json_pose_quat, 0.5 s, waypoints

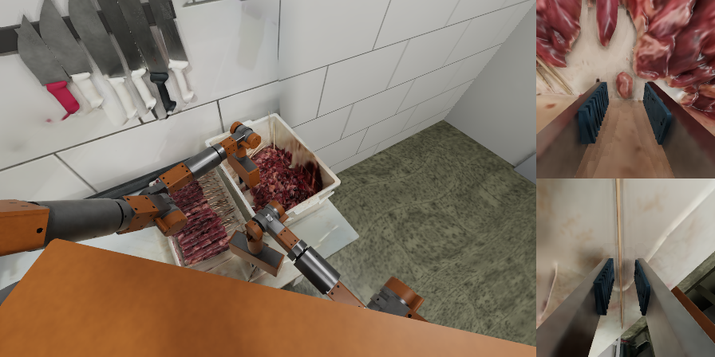R 267 84 38, 0 0 -100, -28 -96 0, 21. L 567 206 53, -1 -1 -100, -66 -75 2, 35. Base. Head 12 54. Camera 60 11 831, 57 11 -81, 20 -98 1
{"right": {"position": [0.267, 0.084, 0.038], "rotation": [0.001, -0.990, 0.141, 0.001], "gripper": 0.021}, "left": {"position": [0.567, 0.206, 0.053], "rotation": [0.007, 0.936, -0.351, -0.003], "gripper": 0.035}, "base": [0.000, 0.000, 0.000], "head": [0.210, 0.942]}

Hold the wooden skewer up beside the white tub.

{"right": {"position": [0.268, 0.085, 0.034], "rotation": [0.001, -0.990, 0.142, 0.001]}, "left": {"position": [0.566, 0.206, 0.051], "gripper": 0.033}, "head": [0.209, 0.942]}
